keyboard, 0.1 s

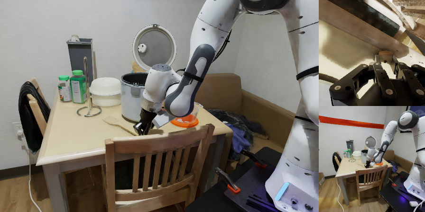R -48 487 762, -19 96 19, -66 2 -76, 25. Camera 506, 2 40 91, 100 -5 0

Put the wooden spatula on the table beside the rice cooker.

> f2 x25
